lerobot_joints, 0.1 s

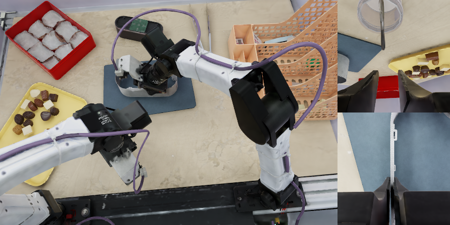R joints 37 121 90 -34 -24 -44, 349 17 54, 5 55 -83, 100 -8 0, 2. L joints -56 86 60 -64 -13 90, 199 140 109, 17 13 -98, -56 83 1, 30. Camera -24 -19 803, 37 -2 -93, -8 -100 -1
{"right_j1.pos": 36.6, "right_j2.pos": 121.0, "right_j3.pos": 90.2, "right_j4.pos": -34.5, "right_j5.pos": -24.4, "right_j6.pos": -43.9, "right_grip.pos": 3, "left_j1.pos": -56.4, "left_j2.pos": 86.0, "left_j3.pos": 59.9, "left_j4.pos": -63.8, "left_j5.pos": -13.0, "left_j6.pos": 89.9, "left_grip.pos": 34}

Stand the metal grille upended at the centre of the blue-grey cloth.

{"right_j1.pos": 36.5, "right_j2.pos": 121.4, "right_j3.pos": 90.2, "right_j4.pos": -34.2, "right_j5.pos": -24.0, "right_j6.pos": -43.9, "right_grip.pos": 0, "left_j1.pos": -56.4, "left_j2.pos": 86.0, "left_j3.pos": 60.1, "left_j4.pos": -63.6, "left_j5.pos": -12.8, "left_j6.pos": 89.9, "left_grip.pos": 35}
